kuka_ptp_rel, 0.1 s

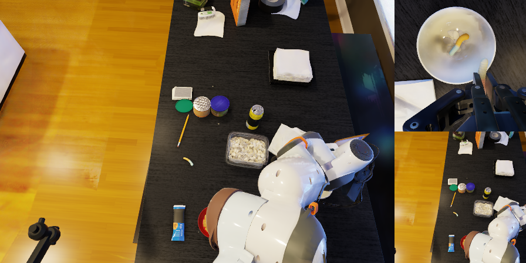R joints 19 43 -43 -109 41 135 -116, 582 -219 119, 1 1 -100, -94 34 -1, 10. Camera 170 128 1137, 43 13 -89, 29 -96 0

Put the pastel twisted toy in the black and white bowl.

PTP_REL {A1 -1.28, A2 1.42, A3 0.37, A4 1.48, A5 0.72, A6 -0.19, A7 -0.01}
GRIP(0.1)
